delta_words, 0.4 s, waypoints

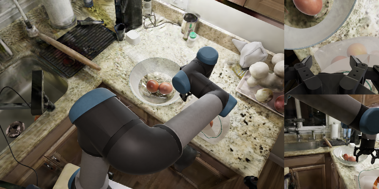R 236 888 523, 0 100 0, 89 0 45, 79. Camera 1010, 0 86 51, 100 0 0

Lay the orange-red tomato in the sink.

R right 62 down 19 near 86 cw 40 open 1
